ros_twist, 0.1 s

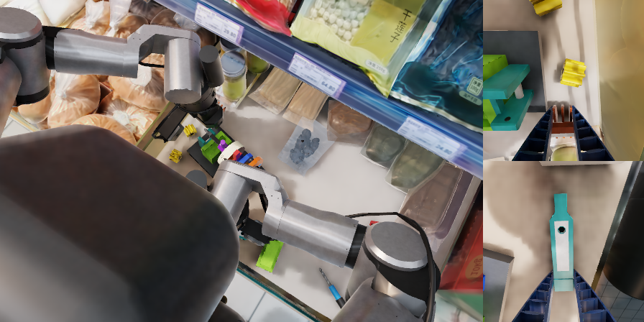R 211 17 14, -2 9 -100, -99 -16 0, 24. L 415 183 29, 10 -1 -100, 19 98 0, 24. Camera 112 -112 886, 28 18 -94, 54 -84 0

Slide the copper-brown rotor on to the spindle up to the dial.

right_twist: {linear: {x: 0.014, y: 0.003, z: 0.066}, angular: {x: 0.02, y: -0.01, z: 0.03}}
right_gripper: {position: 0.000}
left_twist: {linear: {x: -0.007, y: 0.007, z: 0.057}, angular: {x: 0.02, y: 0.00, z: -0.01}}
left_gripper: {position: 0.000}
